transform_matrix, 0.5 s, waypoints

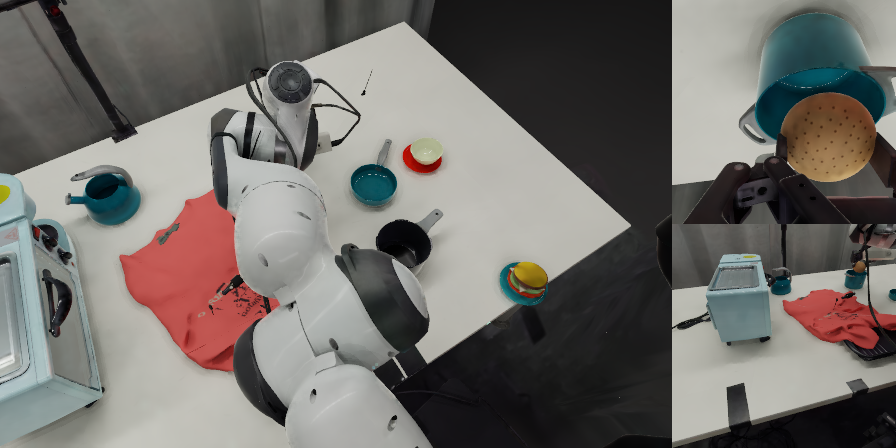R 830 -369 124, 51 -23 -83, 43 90 1, 62. Camera 209 11 871, 38 -34 -86, -66 -75 0
matrix: -0.749 0.428 0.506 0.830 0.358 0.904 -0.234 -0.369 -0.558 0.006 -0.830 0.124; gripper: 0.062

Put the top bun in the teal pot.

matrix: -0.738 0.414 0.533 0.848 0.337 0.910 -0.240 -0.378 -0.584 0.002 -0.811 0.064; gripper: 0.049
